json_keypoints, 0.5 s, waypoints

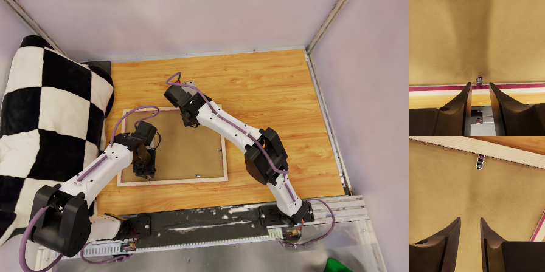R 391 18 62, 42 4 -91, 17 -99 3, 22. L 189 204 34, -6 1 -100, -3 -100 -1, 20. Camera 59 -8 844, 32 -2 -95, -8 -100 -1
{"right": {"points": [340.7, 12.8, 170.5, 387.4, 38.6, 61.0, 394.5, -3.1, 62.4]}, "left": {"points": [195.5, 202.8, 153.4, 188.0, 184.2, 33.4, 189.3, 224.3, 33.8]}}

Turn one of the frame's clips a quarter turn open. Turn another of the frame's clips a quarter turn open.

{"right": {"points": [375.4, 16.3, 167.1, 433.3, 36.3, 61.7, 433.3, -6.5, 62.3]}, "left": {"points": [194.4, 199.3, 162.3, 191.6, 179.9, 42.2, 192.8, 220.5, 42.5]}}
